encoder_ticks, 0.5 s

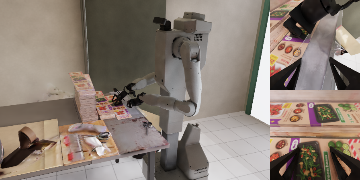R joints 27 -29 6 111 -33 -26 -17, 441 -313 19, 79 -1 -61, -2 -100 0, 89. L joints 2 22 -58 -105 0 33 16, 316 -190 26, 27 -75 -61, -95 -30 -7, 79. Camera 981 1690 899, -33 -88 -34, -94 35 0
2356,1723,2111,3314,1675,1751,1858,89,2071,2298,1390,852,2046,2424,2225,79

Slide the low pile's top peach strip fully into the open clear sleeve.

2296,1724,2095,3343,1606,1549,1817,89,2061,2306,1381,846,2041,2427,2225,80
